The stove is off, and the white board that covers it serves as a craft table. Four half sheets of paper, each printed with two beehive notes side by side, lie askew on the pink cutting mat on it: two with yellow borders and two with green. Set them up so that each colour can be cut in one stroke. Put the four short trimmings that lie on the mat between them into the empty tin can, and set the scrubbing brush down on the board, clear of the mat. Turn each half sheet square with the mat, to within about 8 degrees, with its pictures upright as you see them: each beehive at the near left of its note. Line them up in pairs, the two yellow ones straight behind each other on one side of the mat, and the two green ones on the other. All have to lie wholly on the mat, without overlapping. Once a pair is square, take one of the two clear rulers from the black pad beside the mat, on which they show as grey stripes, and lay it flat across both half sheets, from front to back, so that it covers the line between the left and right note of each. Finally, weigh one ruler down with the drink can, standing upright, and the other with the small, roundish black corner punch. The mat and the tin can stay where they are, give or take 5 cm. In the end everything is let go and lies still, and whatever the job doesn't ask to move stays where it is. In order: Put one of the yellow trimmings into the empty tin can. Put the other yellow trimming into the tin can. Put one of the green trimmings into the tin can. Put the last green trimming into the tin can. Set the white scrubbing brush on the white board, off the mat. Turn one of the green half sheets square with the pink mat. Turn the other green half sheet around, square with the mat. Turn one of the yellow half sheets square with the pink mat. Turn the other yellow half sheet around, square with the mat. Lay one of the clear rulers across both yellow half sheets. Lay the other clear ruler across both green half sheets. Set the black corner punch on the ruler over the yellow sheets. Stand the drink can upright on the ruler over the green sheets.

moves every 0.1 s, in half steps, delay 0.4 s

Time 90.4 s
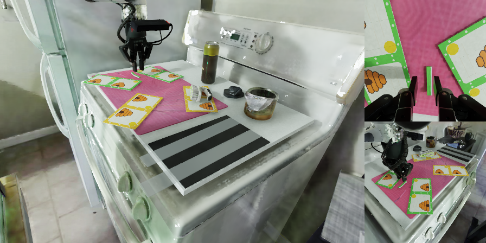C533 R459567444500600500571500570027e422475333

R459506524
R459518524
R469528521
R487538514
R502544514
R508542514
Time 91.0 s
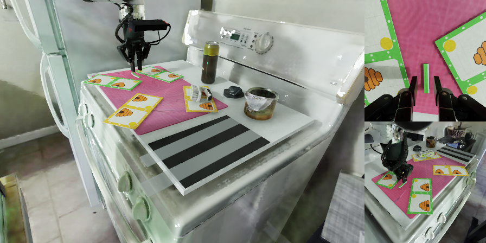C533 R455567445500600499571501571027e422475334

R509538516
R511528518
R511522516
R511522516
R511522516
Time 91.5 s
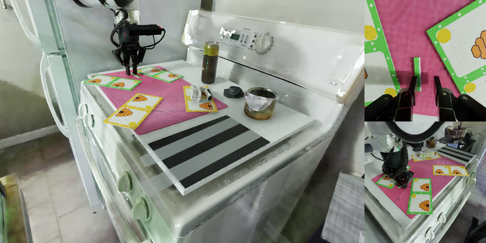C533 R452572445499600498571502571027e421476334

R511522516503502497472
R511522516503502497472
R508522514502502499475
R502522508501502502484
R496522501499500502493
